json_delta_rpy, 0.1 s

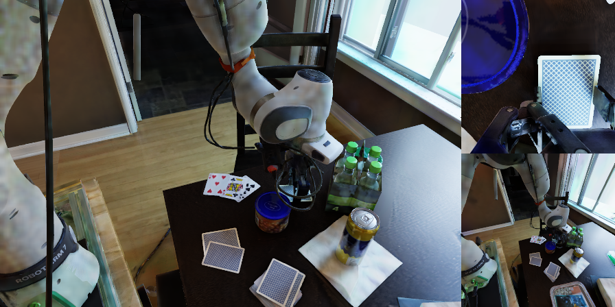R 570 -22 16, -1 0 -100, 51 86 -1, 59. Camera 149 -400 623, 38 66 -65, 85 -53 -3

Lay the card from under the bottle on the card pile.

{"arm": {"position": {"x": -2.5, "y": -2.1, "z": 12.9}, "grip": 0.61}}
